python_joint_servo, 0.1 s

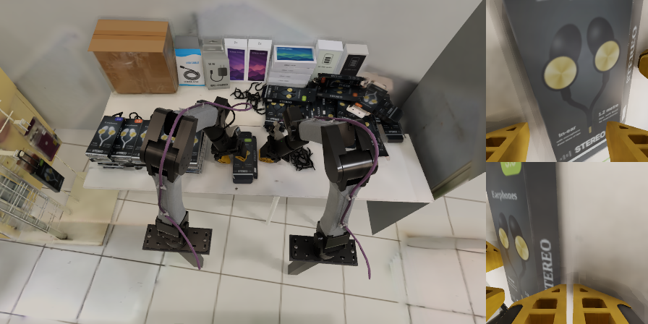R joints 17 111 62 -30 -40 21, 309 -24 30, -6 66 -75, -3 -75 -66, 0. L joints -15 109 68 -52 29 -11, 286 70 45, -17 -46 -87, -1 -88 47, 50. Camera -176 28 894, 47 2 -88, 7 -100 2
right.servo_j([0.297, 1.945, 1.077, -0.525, -0.706, 0.363])
right.gripper.move(0.000)
left.servo_j([-0.262, 1.901, 1.180, -0.899, 0.511, -0.196])
left.gripper.move(0.050)

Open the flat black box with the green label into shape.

right.servo_j([0.315, 1.950, 1.078, -0.508, -0.686, 0.384])
left.servo_j([-0.292, 1.899, 1.186, -0.861, 0.509, -0.241])
